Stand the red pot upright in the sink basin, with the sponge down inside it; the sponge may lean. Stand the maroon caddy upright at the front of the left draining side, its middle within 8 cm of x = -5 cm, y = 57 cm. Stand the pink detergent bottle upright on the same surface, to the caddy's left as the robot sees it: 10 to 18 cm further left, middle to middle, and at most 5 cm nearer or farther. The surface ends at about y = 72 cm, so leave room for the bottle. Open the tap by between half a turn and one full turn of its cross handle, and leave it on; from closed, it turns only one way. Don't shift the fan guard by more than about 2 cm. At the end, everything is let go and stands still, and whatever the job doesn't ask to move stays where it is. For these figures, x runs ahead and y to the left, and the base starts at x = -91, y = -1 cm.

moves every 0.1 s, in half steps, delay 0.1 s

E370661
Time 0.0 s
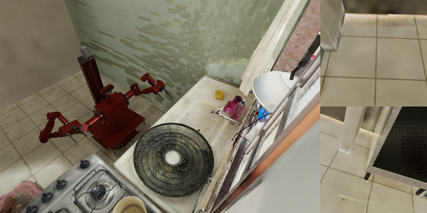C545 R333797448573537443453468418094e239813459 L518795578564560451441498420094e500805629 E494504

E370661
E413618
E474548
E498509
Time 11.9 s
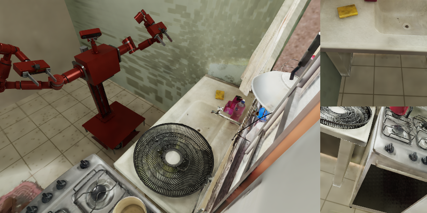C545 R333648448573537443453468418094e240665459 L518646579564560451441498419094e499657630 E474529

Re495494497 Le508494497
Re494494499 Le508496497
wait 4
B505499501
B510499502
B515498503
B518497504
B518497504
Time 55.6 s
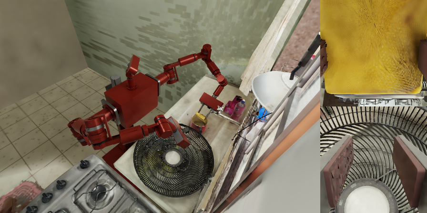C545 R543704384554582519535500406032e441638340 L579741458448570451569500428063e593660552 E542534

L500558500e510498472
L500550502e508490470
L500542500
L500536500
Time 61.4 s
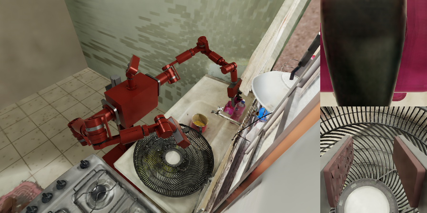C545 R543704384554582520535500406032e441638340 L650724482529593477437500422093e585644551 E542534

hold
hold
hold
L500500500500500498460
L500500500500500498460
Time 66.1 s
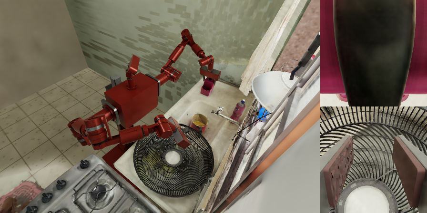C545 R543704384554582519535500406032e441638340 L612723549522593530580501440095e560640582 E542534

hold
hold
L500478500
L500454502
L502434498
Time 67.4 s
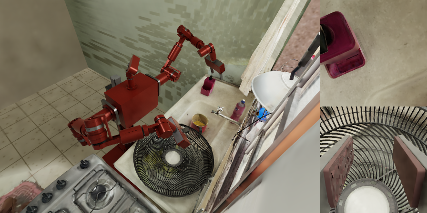C545 R543704384554582520535500406032e441638340 L618691527542588519543499410095e555628572 E542534

L526456394504564486500
L524480396502566486500
L524502398498564486500
L522534402496564486500
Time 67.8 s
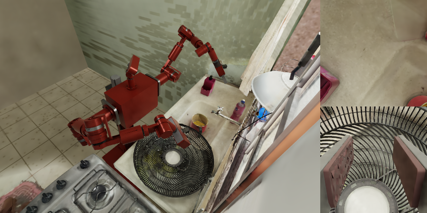C545 R543704384554582520535500406032e441638340 L624684504556583497494500400095e559628570 E542534

L522556402496566486500
L518568408496562488500
L518570414494560490500
L514560428494550492500
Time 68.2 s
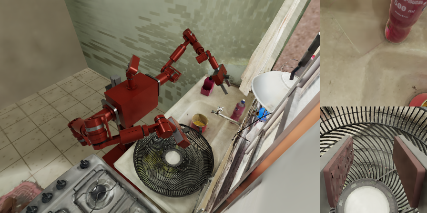C545 R543704384554582520535500406032e441638340 L628695484555576467448500414095e567638574 E542534

L512550442494540494500
L506528470498522498500
L502510494
hold
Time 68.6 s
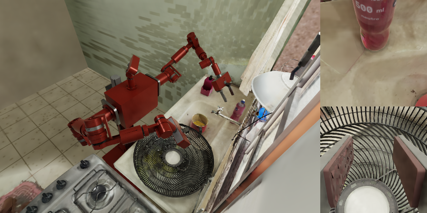C545 R543704384554582520535500406032e441638340 L630703474548574453430500429095e572646575 E542534

hold
hold
L514506484
L528512470
L538520460
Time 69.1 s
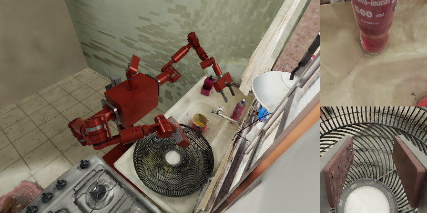C545 R544704384554582520535500406032e441638340 L633704471548574453430500429095e574644571 E542534

L542524456
L540526456
L538528460
L532526466
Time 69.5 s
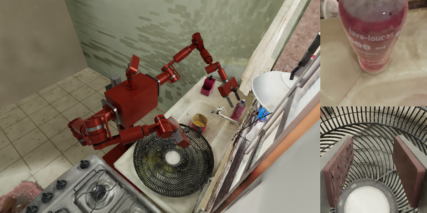C545 R543704384554582520535500406032e441638340 L642709462548574453430501429095e579642561 E542534

L528524472
L522520478
L518518482
L510510490
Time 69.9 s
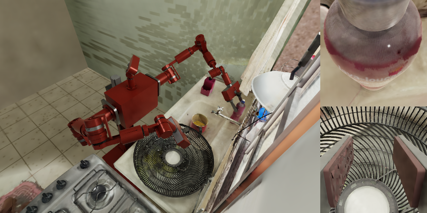C545 R543704384554582520535500406032e441638340 L647713457548574453429501429095e583642555 E542534

L502504496
hold
hold
hold
L500500500498498500460
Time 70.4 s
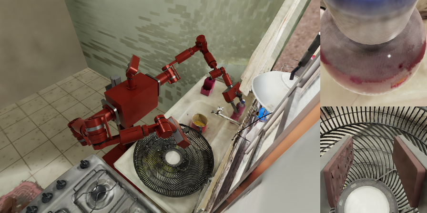C545 R543704384554582520535500406032e441638340 L647713457548574453429501429095e583642554 E542534

L500500500498498500460
L500502500500500500460
L500502500500500500460
L500500500500500500460
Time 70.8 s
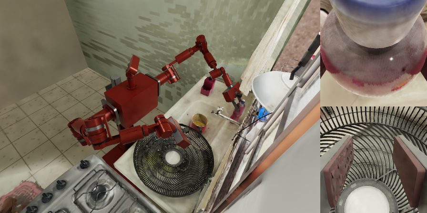C545 R543704384554582520535500406032e441638340 L647713456549573452430500429062e583642554 E542534

L500500500500500500460
L496492506
L492482510
L488478512
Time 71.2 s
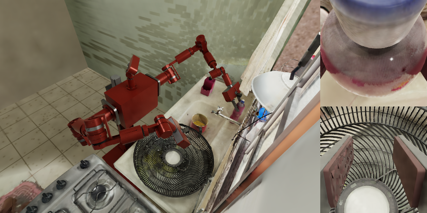C545 R543704384554582519535500406032e441638340 L646712458548574453430500429062e582641555 E542534

L488476510
L490476510
L490476510
L494486506
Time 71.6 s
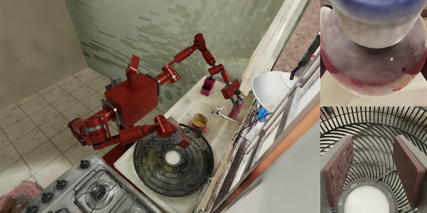C545 R543704384554582519535500406032e441638340 L643708460548574453430500429062e581641557 E542534

L500494500
hold
hold
hold
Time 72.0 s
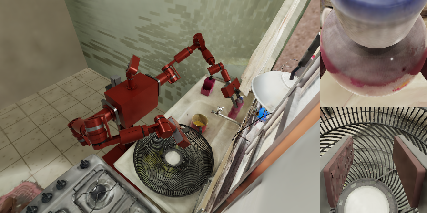C545 R543704384554582520535500406032e441638340 L643707460548574453430500429062e579640559 E542534

hold
L500500530500488500490
L500500560500474500490
L502496586500464498490
L505496602500458498490
L509496610500454498490
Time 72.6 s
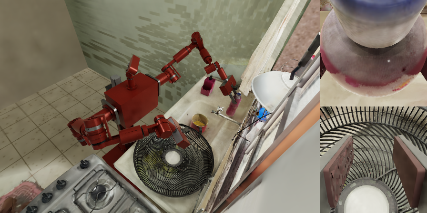C545 R543704384554582519534500406032e441638340 L644707477558574467450500413062e576640565 E542534

L511496614500452498490
L517496618500450498490
L521496618500450500490
L523498618500450500490
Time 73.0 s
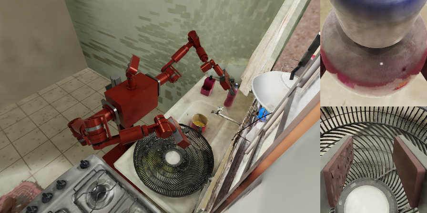C545 R543704384554582519534500406032e441638340 L646706499567574487480500402062e571640571 E542534

L523500616500450500490
L523500616502450500490
L523500618502450500490
L517500616500450500490
